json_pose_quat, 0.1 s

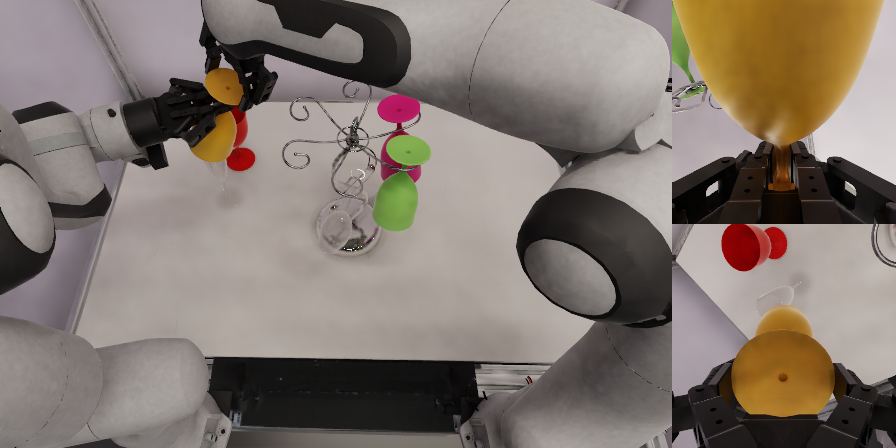R 465 202 408, 3 42 -91, -65 -68 -33, 72. L 467 217 376, 34 -94 5, 92 35 18, 10. Camera -98 9 947, 50 2 -87, 3 -100 -1
{"right": {"position": [0.465, 0.202, 0.408], "rotation": [0.204, -0.915, 0.341, 0.062], "gripper": 0.072}, "left": {"position": [0.467, 0.217, 0.376], "rotation": [0.630, 0.444, 0.525, -0.360], "gripper": 0.010}}

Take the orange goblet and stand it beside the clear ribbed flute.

{"right": {"rotation": [0.203, -0.916, 0.341, 0.062], "gripper": 0.085}, "left": {"gripper": 0.000}}
